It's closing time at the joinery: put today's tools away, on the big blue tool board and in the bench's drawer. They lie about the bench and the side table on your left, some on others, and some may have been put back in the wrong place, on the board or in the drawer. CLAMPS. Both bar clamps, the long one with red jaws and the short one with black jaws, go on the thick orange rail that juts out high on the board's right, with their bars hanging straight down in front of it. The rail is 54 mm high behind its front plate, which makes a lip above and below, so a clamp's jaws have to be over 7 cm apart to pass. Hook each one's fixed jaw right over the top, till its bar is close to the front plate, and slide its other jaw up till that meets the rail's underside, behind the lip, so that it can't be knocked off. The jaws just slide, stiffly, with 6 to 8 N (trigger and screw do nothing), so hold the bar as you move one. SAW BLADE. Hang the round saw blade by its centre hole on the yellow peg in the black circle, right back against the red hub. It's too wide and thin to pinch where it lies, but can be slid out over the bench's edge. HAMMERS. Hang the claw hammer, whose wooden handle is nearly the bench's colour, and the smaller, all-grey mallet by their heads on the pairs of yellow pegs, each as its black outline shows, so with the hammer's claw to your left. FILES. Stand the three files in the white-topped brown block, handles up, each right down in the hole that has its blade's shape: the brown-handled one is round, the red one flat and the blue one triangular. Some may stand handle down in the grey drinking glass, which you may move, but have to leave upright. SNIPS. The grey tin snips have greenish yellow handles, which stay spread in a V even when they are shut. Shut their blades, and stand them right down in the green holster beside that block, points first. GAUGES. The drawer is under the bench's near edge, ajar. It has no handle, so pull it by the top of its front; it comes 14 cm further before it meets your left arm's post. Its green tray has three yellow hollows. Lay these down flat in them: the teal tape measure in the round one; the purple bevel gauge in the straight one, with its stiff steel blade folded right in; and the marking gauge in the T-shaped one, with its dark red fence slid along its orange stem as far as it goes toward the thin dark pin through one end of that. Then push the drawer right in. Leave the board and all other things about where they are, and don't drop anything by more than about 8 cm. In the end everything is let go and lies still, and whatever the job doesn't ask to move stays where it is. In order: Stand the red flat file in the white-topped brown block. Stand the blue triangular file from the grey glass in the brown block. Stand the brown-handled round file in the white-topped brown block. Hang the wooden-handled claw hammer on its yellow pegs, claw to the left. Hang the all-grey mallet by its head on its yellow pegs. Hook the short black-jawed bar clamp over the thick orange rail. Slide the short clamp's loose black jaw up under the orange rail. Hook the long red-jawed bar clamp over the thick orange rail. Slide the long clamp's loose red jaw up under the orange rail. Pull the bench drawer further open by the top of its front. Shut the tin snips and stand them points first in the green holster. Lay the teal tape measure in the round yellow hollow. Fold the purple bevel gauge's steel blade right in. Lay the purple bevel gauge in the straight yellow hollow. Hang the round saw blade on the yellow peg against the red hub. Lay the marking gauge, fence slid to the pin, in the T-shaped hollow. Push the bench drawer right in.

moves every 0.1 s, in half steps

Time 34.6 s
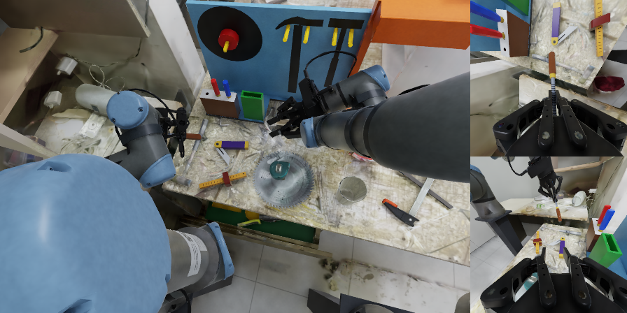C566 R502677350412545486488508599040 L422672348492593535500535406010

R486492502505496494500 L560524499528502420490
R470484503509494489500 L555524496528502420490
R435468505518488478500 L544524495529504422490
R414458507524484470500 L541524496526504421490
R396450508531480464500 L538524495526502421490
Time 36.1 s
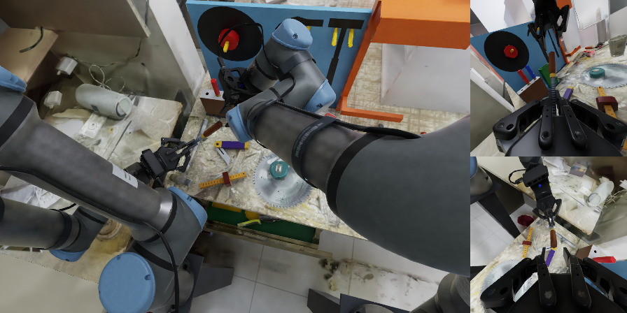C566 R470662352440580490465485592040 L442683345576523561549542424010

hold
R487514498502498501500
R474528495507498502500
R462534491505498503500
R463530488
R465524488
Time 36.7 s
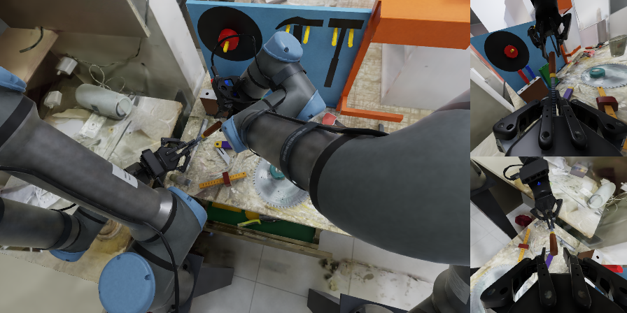C566 R463667351439579492464482591040 L442683345576523561549542424010

R467522489
R483516493499500498460
R494508495499500498460
R501502498500500500461
R499500498500500500476
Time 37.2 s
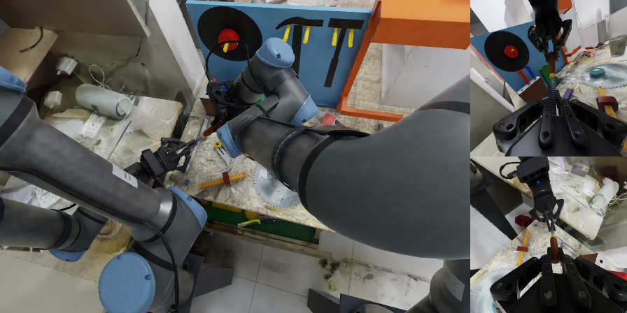C566 R460670350440579492464482592019 L442682345576523562549542424010

R499500498500500500482
R499500498500500500482
R499500498500500500482
hold
hold
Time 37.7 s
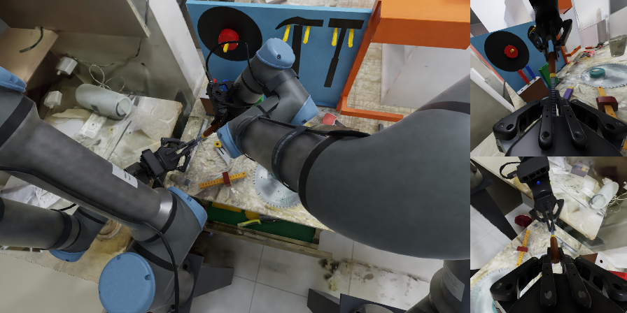C566 R460670350439579492464482592019 L442683345576523561549542424010

hold
L500500500500500500529
L500500500500500500529
L500500500500500500529
L500500500500500500516
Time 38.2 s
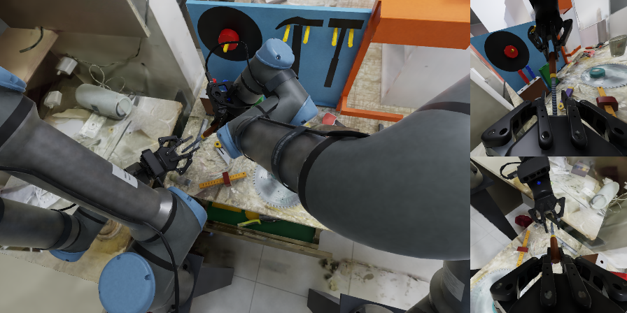C566 R460670350440579492464482591019 L442682345576523562549542424038

hold
hold
hold
R510492505 L485500492
R521486508 L471500481
R528474517503496495490 L450502471
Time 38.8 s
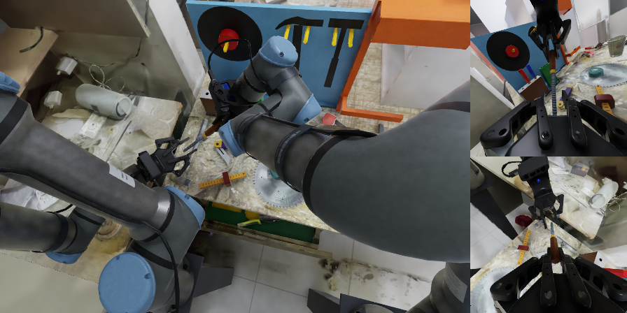C566 R463668350440579491464482592019 L439683343576522561550542424039

R526468524506494492490 L444502467
R502452549517486472490 L450502471
R480444571525478457490 L464500477
R456432590533470442490 L482500489
R455434595534468440490 L491500497
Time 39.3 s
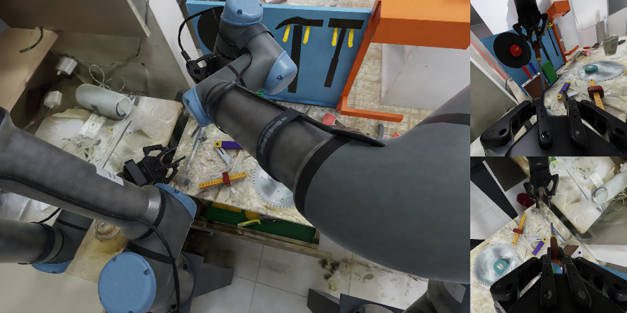C566 R460656364466594499445481582019 L430683338576522562550542424039

R454436597535466437490
R454434597533466438490
R452436598533466438490
R452436598533468438490
R463468593526476455490
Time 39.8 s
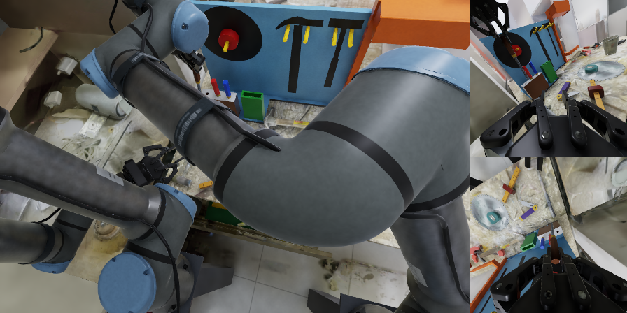C566 R450641387511597523420495560019 L430683338576523562549542424039

R473498585518484470490
R485524563507492488490
R492524544502496493490
R498518520
R500510508
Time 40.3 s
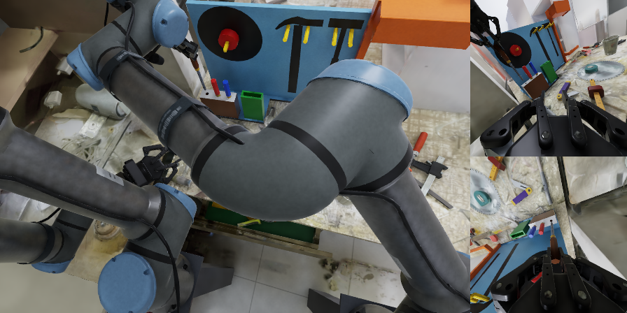C566 R447643398519594528417500556019 L430683338576523562549542424039

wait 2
R500512500
R502522501
R504528499
R504530501501500502490
R502524499
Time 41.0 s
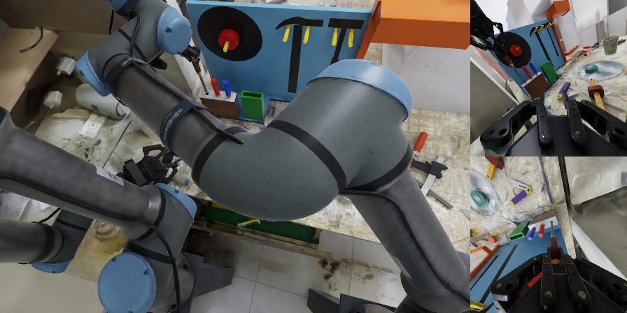C566 R448648398519594528417500556019 L430683338576523562549542424039

R500516500
R500510500
R500512500
R500514500
R500516500
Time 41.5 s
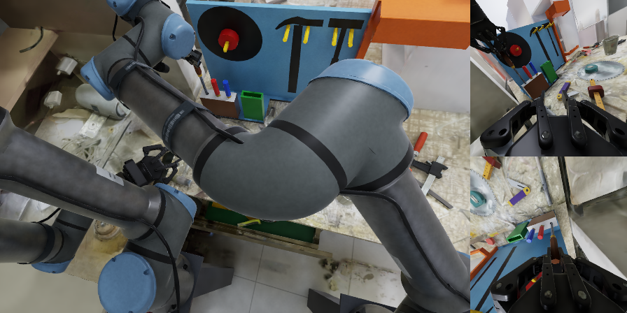C566 R448651398518594529417499556019 L430683338576523562549542424039

R500512500
R500508500
R500504500
R500504500
hold
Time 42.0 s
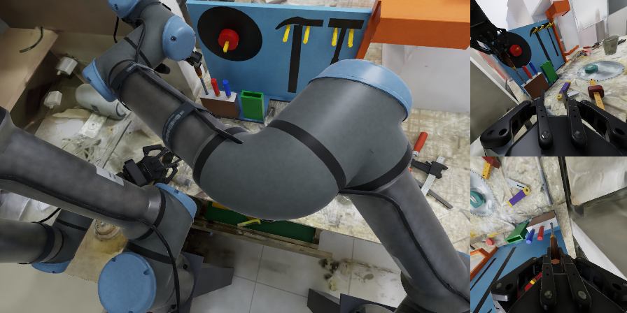C566 R448652398518594529417499556019 L430683338576523562549542424039

hold
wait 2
R500514500
R500526500
R500538500
R500540500
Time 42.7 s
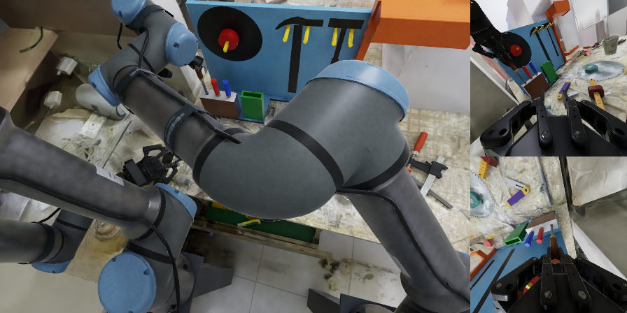C566 R448657398518594529417499556019 L430683338576523562549542424039

R500540500
R500540500
R500534500
R500530500
R500524500
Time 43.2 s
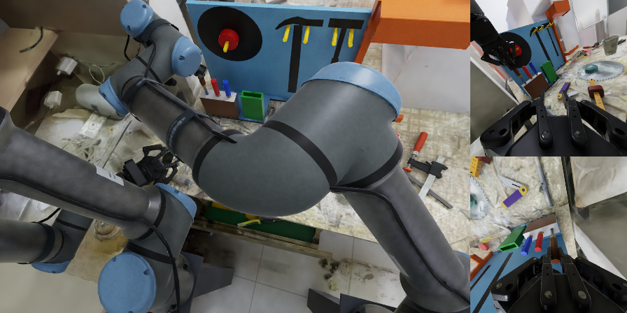C566 R448665398518594529417499556019 L430683338576523562549542424039

R500524500
R500522500
R502520499
R502512499
R500504500
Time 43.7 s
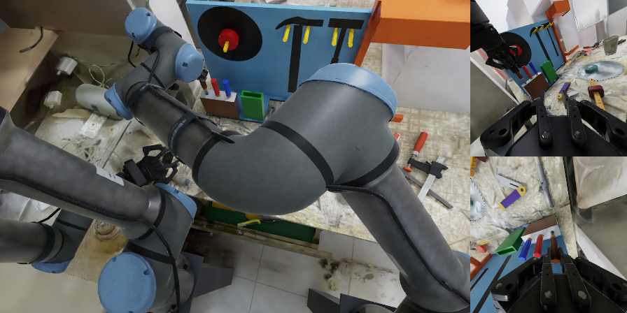C566 R448669398518594529417499556019 L430683338576523562549542424039

R500500500
hold
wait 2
R500500500500500500514
R500498500500500500509
R500498500500500500509
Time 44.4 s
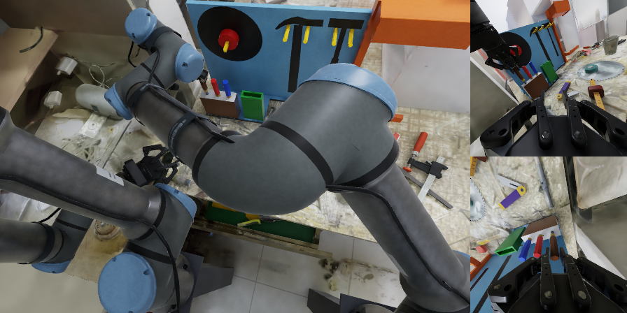C566 R448669398518594528417499556027 L430683338576523562549542424039

hold
hold
hold
hold
R500478500
R500456500
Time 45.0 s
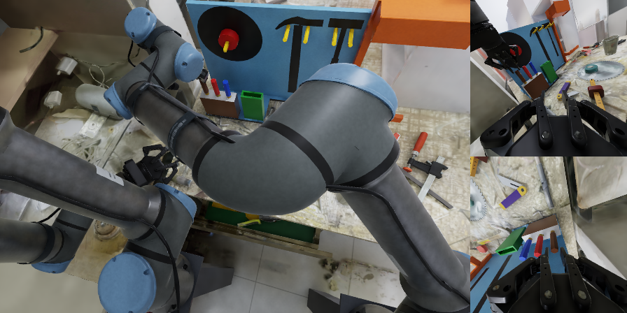C566 R448667398518594528417499556027 L430683338576523562549542424039

R530442483499514502500
R562444463498526507500
R601468440495540512500
R615488432496544514500
R624500427494550514500
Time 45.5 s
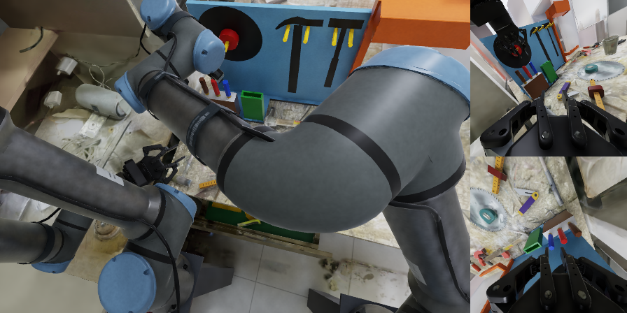C566 R466659387518596521434496575027 L430683338576523562549542424039

R622498426496550514500
R622502428494550514500
R622504428496548514500
R624516432494552514500
R622528434494554514500
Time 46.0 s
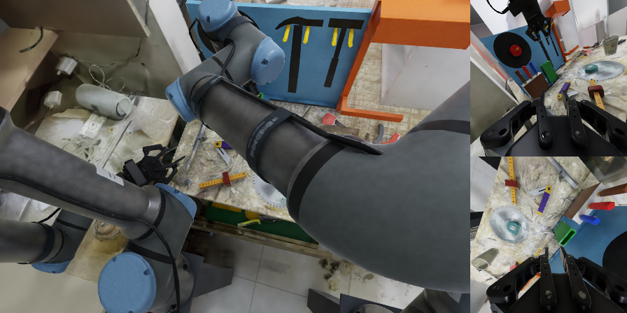C566 R494661371514599510469494595027 L430683338576523562549542424039

R615560451494558516509
R606580462494558516509
R585608483494554514517
R570620496494548514509
R550618506495540512514
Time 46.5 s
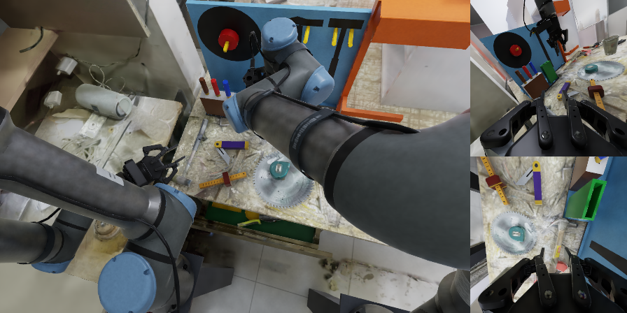C566 R515682366504600502512497599045 L430683338576523562549542424039

R543604504495536510506
R528574502495526506508
R521556502497518505500
R511526501499508502500
R506514498
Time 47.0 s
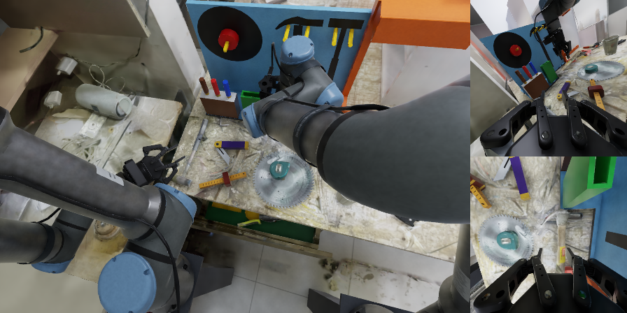C566 R520695367500600500528500596053 L430683338576523562549542424039

R501504498
hold
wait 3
R499516511
R496532522
R496554535
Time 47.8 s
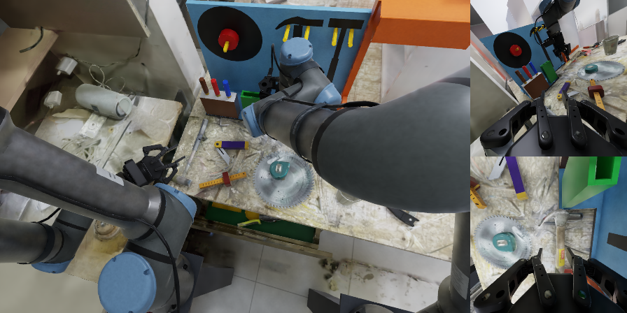C566 R520699369500600500528500596053 L430683338576523562549542424039

R495566539500498500500
R498562528
R498552513
R501538502
R500534500
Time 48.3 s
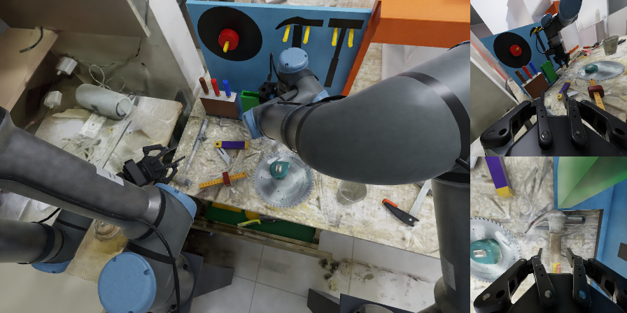C566 R519711373500600500527500596053 L430683338576523562549542424039

R500518500
R500508500
hold
hold
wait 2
R500500500500500500460 L508494498486498510500
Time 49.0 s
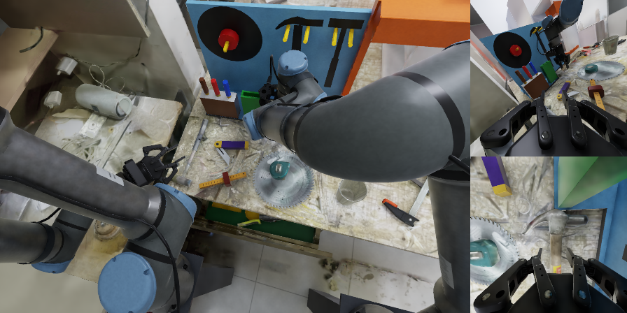C566 R519713373500600500527500596053 L430683338575524561549542424039

R500500500500500500460 L517488495475498520500
R500500500500500500460 L529478491460496535500
R500500500500500500463 L533474490453494539500
R504478493500500500474 L536470489447492545500
R510456484500500500474 L538470488447492545500
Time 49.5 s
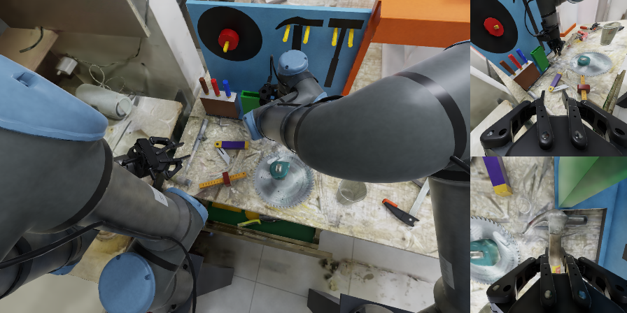C566 R520711373500600499527501596027 L437678336561563549543527414039

R515406475509498508474 L540468488444496550500
R517374474515498516490 L540466486443496553500
R516348476526496525490 L534470490444508558500
R515344481530496531490 L528478489449520559500
R515342481533496534490 L513498496464544555500
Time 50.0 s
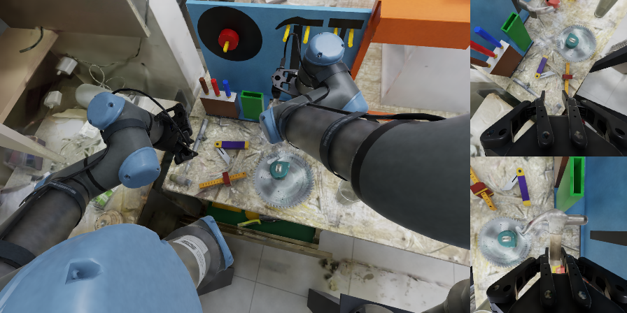C566 R523682367484598515526490596027 L444671334525596512529505404039

R514342483534498536490 L502512499476560547500
R512344486539504538490 L487528504491576532500
R509344489544510541490 L481534508498580521500
R506366500551526543490 L474542510503584511500
R501386510556538546490 L474544510505584509500
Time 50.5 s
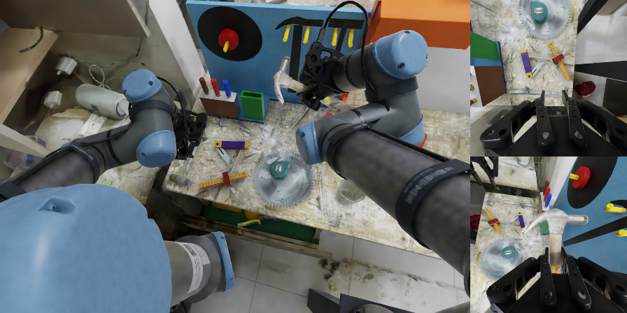C566 R525649365459577549541468585027 L441678335505600499469501405039

R496424520555552544490 L472544511507586508500
R490444524553556543490 L472544511507584508500
R488478529548562540490 L470544511507584508500
R489490533546562541490 L469544509507584508500
R487502533543564539490 L469544509507584510500
